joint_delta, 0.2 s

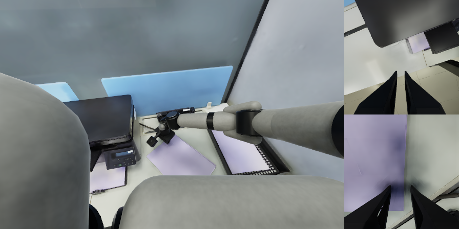R joints -44 -2 -80 -65 -33 18 -65, 452 101 14, -1 -1 -100, 69 73 -1, 38. L joints -66 129 -74 -107 50 33 -50, 189 569 333, 25 -3 -97, -15 -99 -1, 14. Torso joints 669. Base. Camera 66 59 637, 69 0 -72, 0 -100 0

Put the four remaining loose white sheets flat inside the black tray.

R502501499501500500502501 L500500500500500500500499 B500500500
